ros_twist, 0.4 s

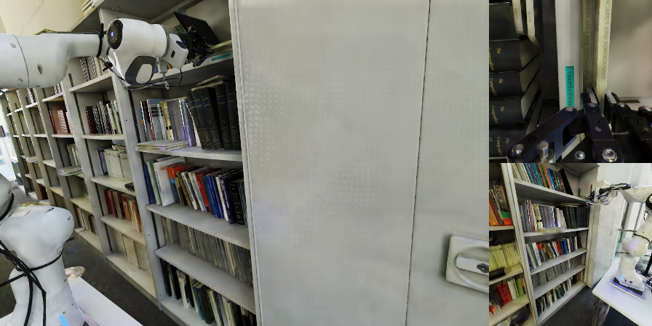R 583 -200 836, 100 -5 2, -2 -1 100, 12. Camera -116 -828 621, 78 58 -22, 58 -81 -9

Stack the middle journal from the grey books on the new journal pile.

twist: {linear: {x: 0.025, y: -0.002, z: 0.000}, angular: {x: 0.00, y: 0.00, z: 0.00}}
gripper: {position: 0.000}
